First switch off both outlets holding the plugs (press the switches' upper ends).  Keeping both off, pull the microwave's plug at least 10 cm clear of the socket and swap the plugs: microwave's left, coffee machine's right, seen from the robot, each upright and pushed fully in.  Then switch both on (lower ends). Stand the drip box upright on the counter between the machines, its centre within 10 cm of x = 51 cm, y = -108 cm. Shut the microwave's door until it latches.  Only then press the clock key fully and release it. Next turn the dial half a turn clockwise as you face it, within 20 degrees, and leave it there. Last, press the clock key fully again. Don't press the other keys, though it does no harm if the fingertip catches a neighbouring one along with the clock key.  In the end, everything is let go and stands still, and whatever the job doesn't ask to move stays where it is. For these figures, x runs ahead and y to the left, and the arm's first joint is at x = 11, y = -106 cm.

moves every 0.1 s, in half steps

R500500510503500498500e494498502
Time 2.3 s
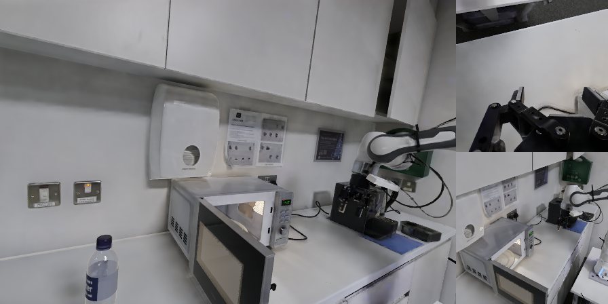C506 R630575463479598492407478470088e709492369

R502502534511504491500e479494509
R503502574522506483500e458486521
R502502618533510471500e430478538
R492498660544510462500e403472562
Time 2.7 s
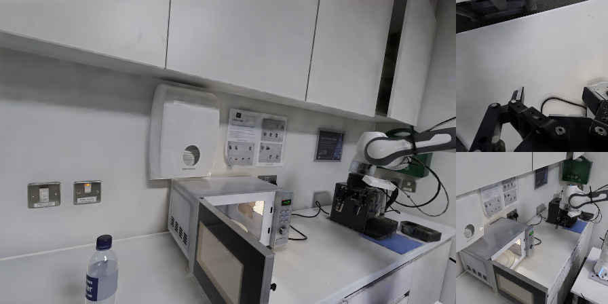C506 R631575472487599504405488470088e705491371

R473496690551508462500e388470587
R444494709554502465500e382472615
R413494715554494472500e388480638
R381496713553486483500e398488658
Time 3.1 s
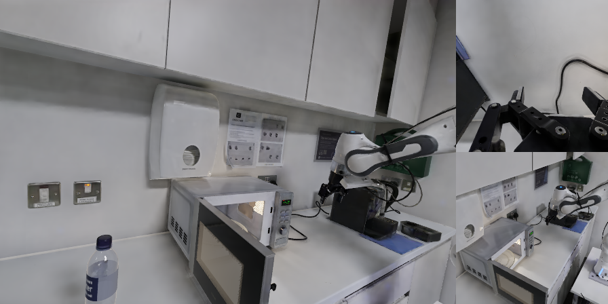C506 R626574496503595530405512470088e691488380

R352494702549480497500e418500670
R330490684543474512500e441510677
R318476663537472524500e467520677
R318460640533472535500e488526668
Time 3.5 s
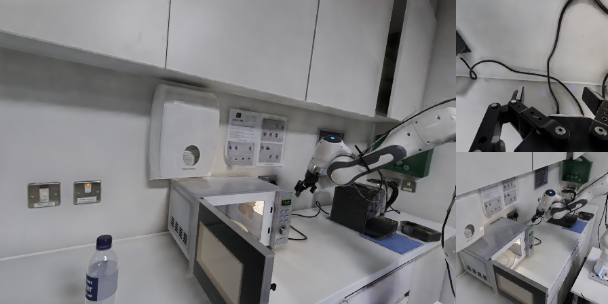C506 R601573524494584555410519461088e682489403

R329444619528472542500e504532656
R344428599525474547500e518534639
R368412585521476549500e532534623
R401412568516482543500e534530601
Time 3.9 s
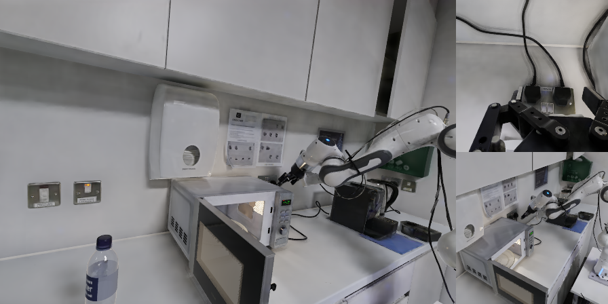C506 R582566535474574562413510452088e682492419

R436432551511488533500e530524573
R461456531506492521500e520516548
R475474517502496512500
R486482508501498507500
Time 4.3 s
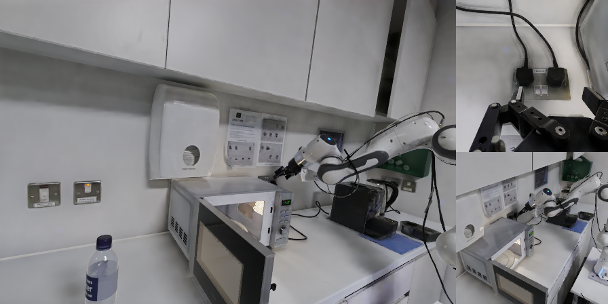C506 R575560540463568563414501448088e685494427

R491486507
R496486508
R496488508
R499490508
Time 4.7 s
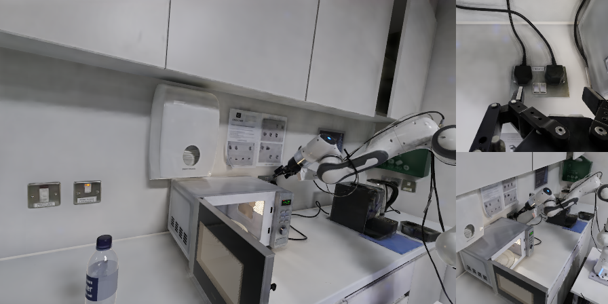C506 R574558540461568563415500448088e685495428

R499494506
hold
hold
hold
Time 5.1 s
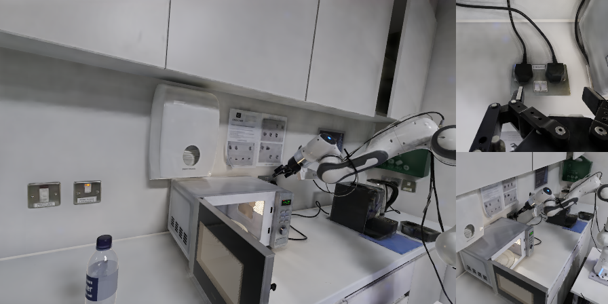C506 R574558541461567563415499448088e685495428

hold
hold
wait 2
R495510517499500498460
R491518533498500497460
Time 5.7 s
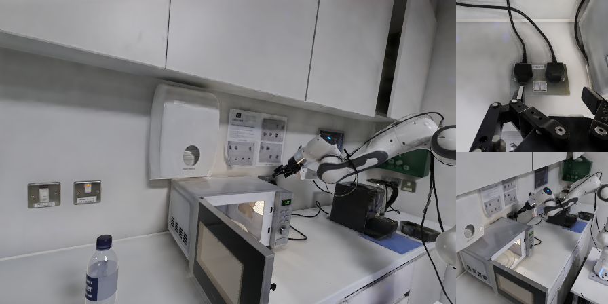C506 R574558542461567563415499448081e686495430

R485528548495500497460
R480536559493502495460
R474540564493500495460
R471540564493500495460
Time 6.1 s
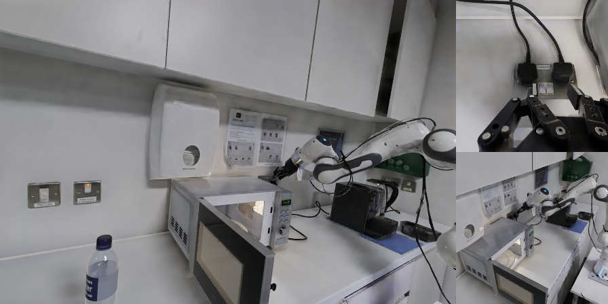C506 R573561549461568562415499448045e686500437

R469532558493500495460
R470524552495500494469
R471514544498498494478
R473508540499498493487
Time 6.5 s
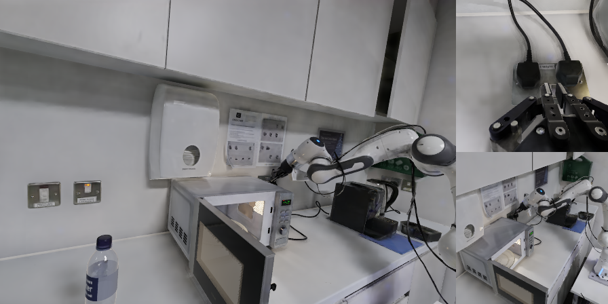C506 R570564555461569561414497449011e684505445

R478506533499498493500
R481506528499498493500
R483506524501498492500
R483508521501496492500
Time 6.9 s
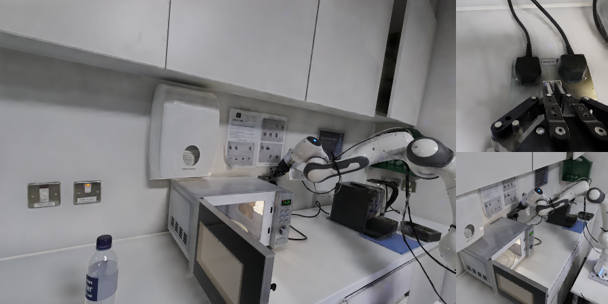C506 R568564559461570561414496449009e683508448

R487508516501496492500
R490508510501496492500
R492508506501498492500
R492508506501498492500
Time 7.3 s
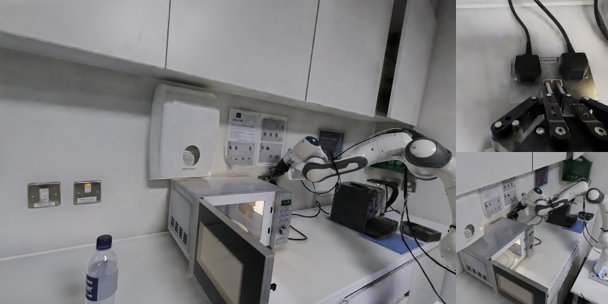C506 R567564560461570560414497449009e682509449

R492508506501498492500
R492508506501498494500
R492508506501498494500
R492508506501496494500
R492508506501496494500
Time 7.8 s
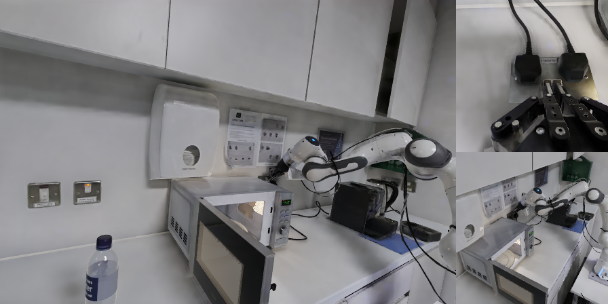C506 R567564560462570561414497449009e682509449

R492508506501498494500
R492508506
R492508506
R492508506
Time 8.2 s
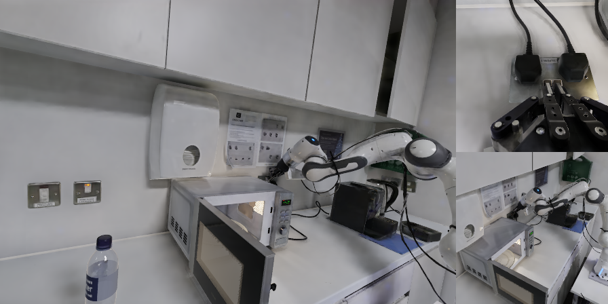C506 R567564560462570560414498449009e682509449

R492508506
R504508489
R513508472
R509500447503498498500
R506490424506498498500
R503478408507500499500
R506470398510502500500
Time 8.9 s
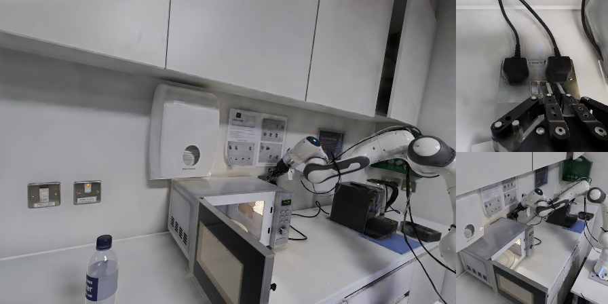C506 R563563553459568561416497446009e682506446

R515478419509504498500
R525490444505504496500
R531500468502504496500
R529506482
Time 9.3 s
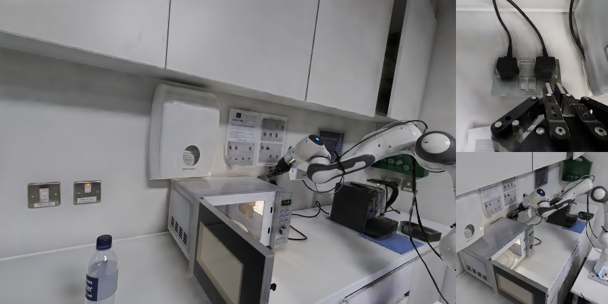C506 R563560546460567563415499447009e682501439

R524508486
R520506484
R516502485
R510498487
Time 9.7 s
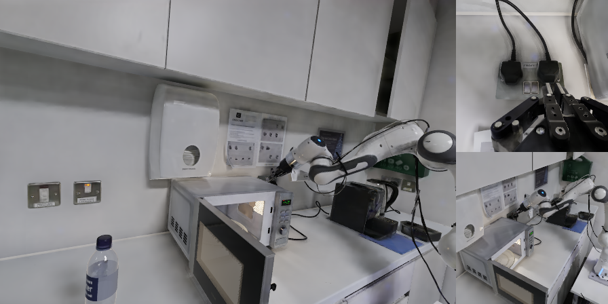C506 R565561545460567563415499447009e682501438

R505496491
R501498494
hold
hold
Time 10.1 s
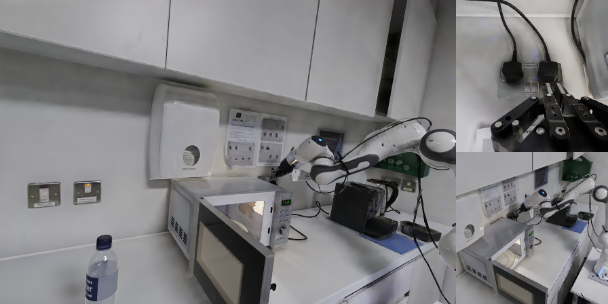C506 R566560544461567564415500448009e682499436

R498502504
R498502504
R498502504
R497502502
R497502502
R497500502
R497500502
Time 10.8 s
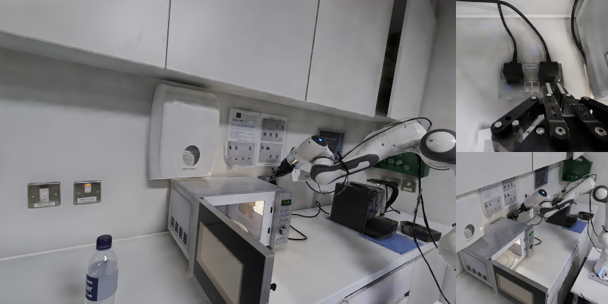C506 R566561544461567563414499448009e682499436

R494526502505498503540
R492550503511498507540
R491574505515500509540
R490588503516500510540
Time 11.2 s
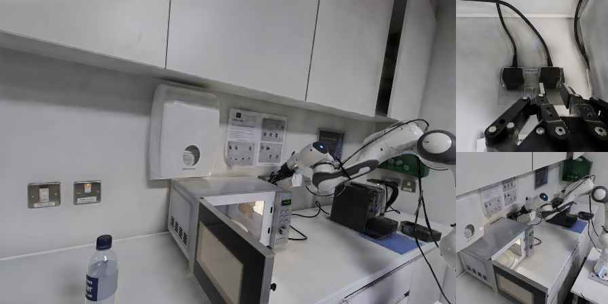C506 R566567544459563566415500448033e681500437

R482574509513500510535
R477554519511500507527
R468526533508502507519
R461504547507502505510
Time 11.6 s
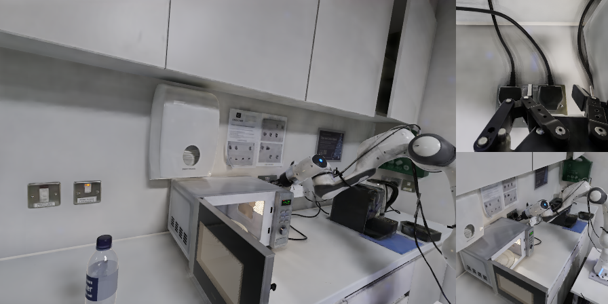C506 R565576545458560568415500447063e678503441

R456496553505500503500
R458498556
R464502554
R466506550
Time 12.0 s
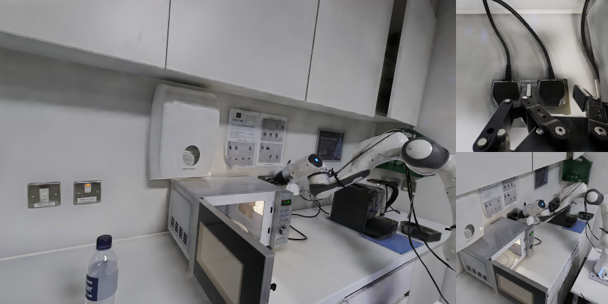C506 R561575551456558569415498447065e677507445

R471506538
R478506527
R484504518
R487502516
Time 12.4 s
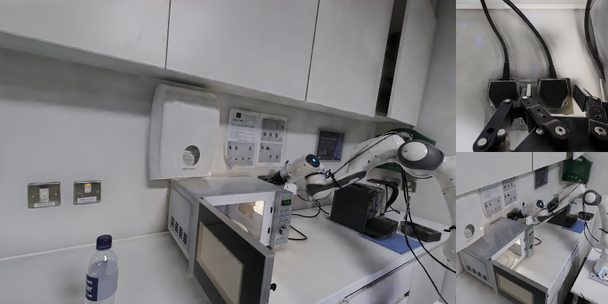C506 R560575554456558569415498447065e676510448

R490502513
R489502512
R489502509
R492504506
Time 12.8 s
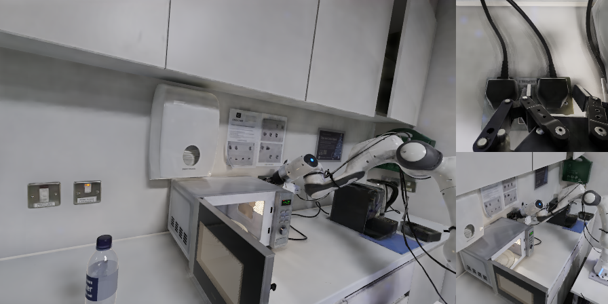C506 R558575554457558569415500447065e675511449

R498502507
R501502504
R504500502
hold
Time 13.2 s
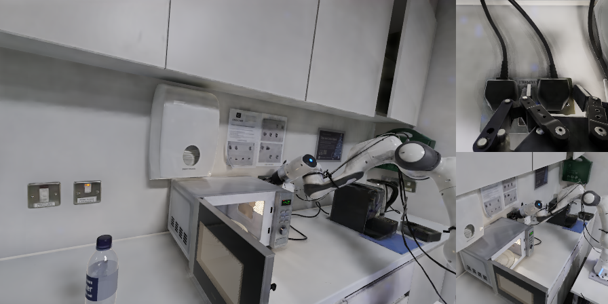C506 R558576555457558570415500448065e675511449

hold
R500498497
R500498497
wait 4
R502498499501500502460
R502498499501500502460
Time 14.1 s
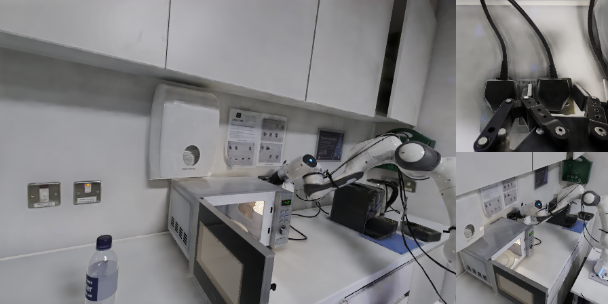C506 R558576555457558570415500448058e675511449

R502498499501500502460
R502498499501500502460
R504498499501502502460
R504498499501502502460
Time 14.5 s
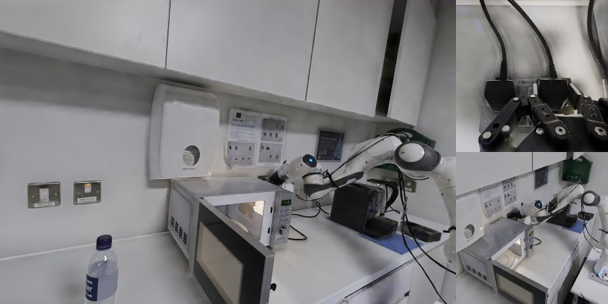C506 R558576555457558570415500447047e675511449

R504498499501502502460
R504498499
R504498499
R502498499
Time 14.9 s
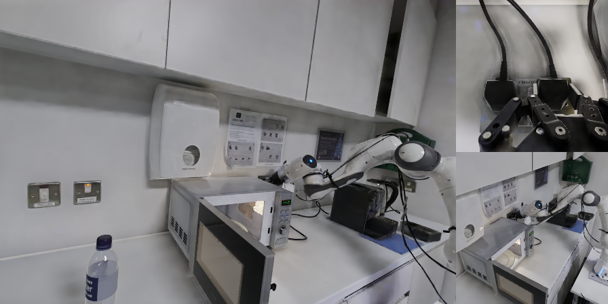C506 R558576555457557570415500448047e674511449

R502498499
R508498491
R512498483
R518498475
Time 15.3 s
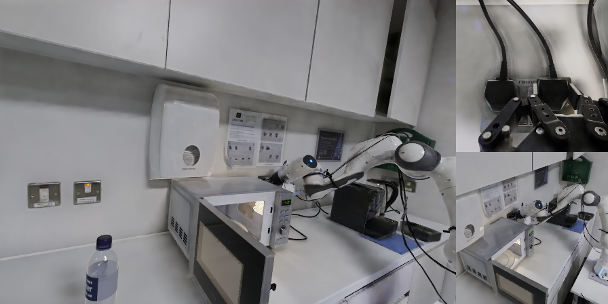C506 R558576555457557570414499448047e675511449

R522498467
R534498447
R547498427
R566506406492486486490
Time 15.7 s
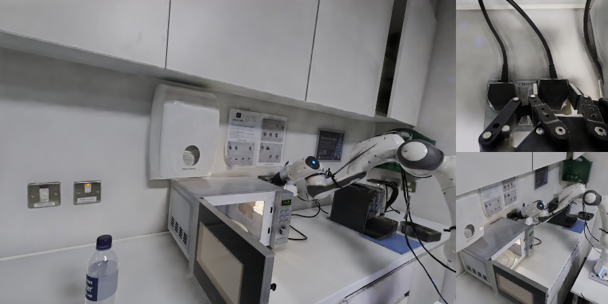C506 R560576551456556570415499448047e676508446

R565508415489480483490
R569516422484472477490
R562518433486468476490
R560524431483462472490
